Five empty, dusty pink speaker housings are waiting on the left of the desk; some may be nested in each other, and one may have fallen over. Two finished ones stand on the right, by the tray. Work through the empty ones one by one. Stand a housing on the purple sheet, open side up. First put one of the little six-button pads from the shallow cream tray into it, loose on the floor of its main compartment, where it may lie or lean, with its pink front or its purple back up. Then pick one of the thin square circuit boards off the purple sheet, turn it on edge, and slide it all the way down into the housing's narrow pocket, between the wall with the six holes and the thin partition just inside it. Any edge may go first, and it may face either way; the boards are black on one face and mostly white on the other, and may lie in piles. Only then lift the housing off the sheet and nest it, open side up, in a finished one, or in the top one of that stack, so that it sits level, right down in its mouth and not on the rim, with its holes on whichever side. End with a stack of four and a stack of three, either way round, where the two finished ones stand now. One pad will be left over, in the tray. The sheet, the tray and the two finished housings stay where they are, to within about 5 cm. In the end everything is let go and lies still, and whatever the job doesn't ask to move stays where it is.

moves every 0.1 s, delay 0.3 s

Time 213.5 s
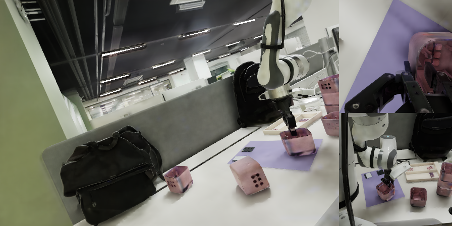C504 R615585432498600496460495409021e632431363

R500498501499500500478
R500499499499500500478
R501499498499500500479
R501499497499500500492
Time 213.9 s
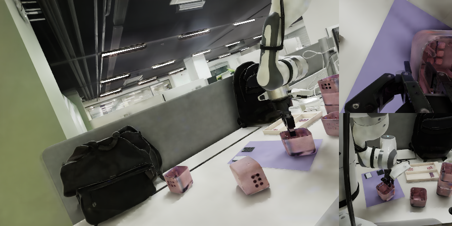C504 R614585433498600497460496409021e632432363

R501500498
R501500497
R501500497
R501500497
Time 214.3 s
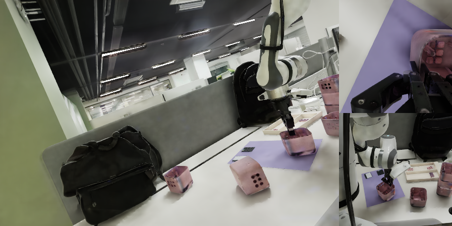C504 R614585434498600497460496409004e632432363

R501500497
R501500497
R501500498
R500493498
R500485498
R505469498500502500496
R509453500501504501496
R521448502502509503496
R531449501503514505496
R534458499503514506496
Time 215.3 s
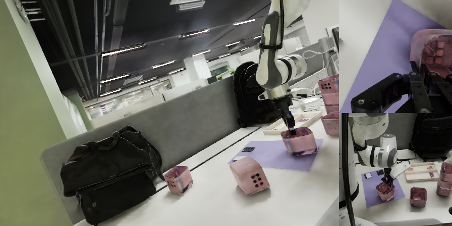C504 R615583432498600494459494409004e632431362

R538466496503515507496
R539471495503516507496
R535474495503515506496
R537473496504516506496
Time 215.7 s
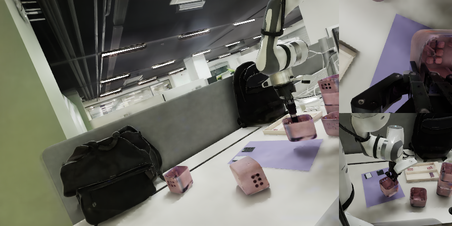C504 R624572434494600494447492415004e635426353

R537471497504516506496
R534471497504515506496
R536470497504515506496
R537469498504516506496
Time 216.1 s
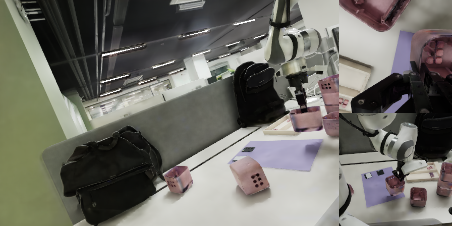C504 R636566433488599496434489426004e638423347

R534471498504515506496
R535471499504516506496
R536470500504517507496
R533471502504516506496
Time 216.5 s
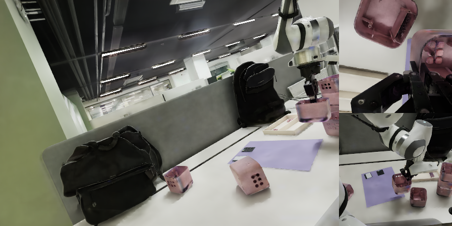C504 R648560432483599499423486438004e640422342

R536472504504517506496
R539473505504518507496
R534476506504517506496
R529489507504515505496
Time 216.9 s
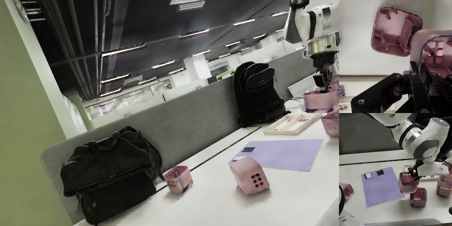C504 R659555430478598503414482451004e642421338

R522500508504512504496
R515508508503510504496
R513513509503508503496
R514515509503507502496
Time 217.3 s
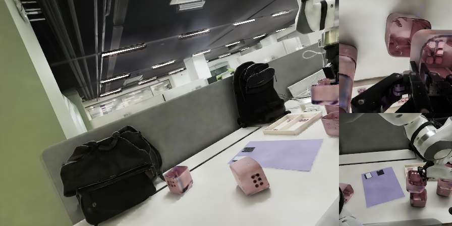C504 R670551429474596508409479465004e644421337

R513512511503505501496
R510510511504503500496
R508508512504501500496
R507507513504500500496
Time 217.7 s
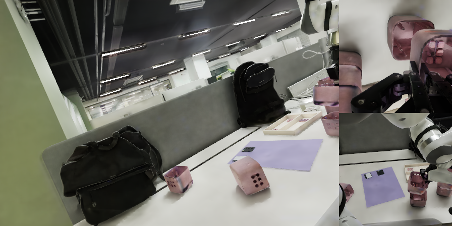C504 R673555428472595509407475472004e645421339

R507508512504500500496
R507509513504501499496
R508508513504501499496
R507505513504501499496
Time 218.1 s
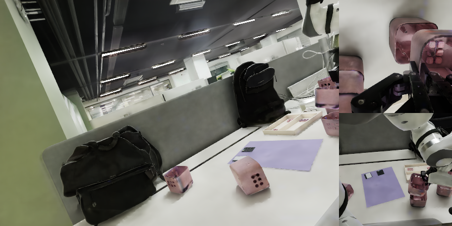C504 R673558428471595509407475474004e646422341

R506502513504500500496
R505500513505500500496
R505499513505500500496
R506499512504500499496
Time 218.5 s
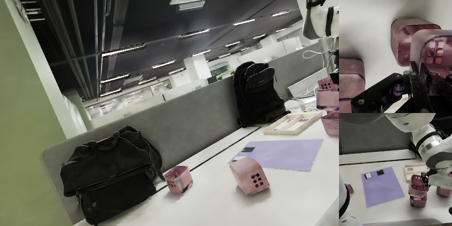C504 R674560428472595509407475474004e647422343

R505499510503500499496
R503500507
R502501504
hold
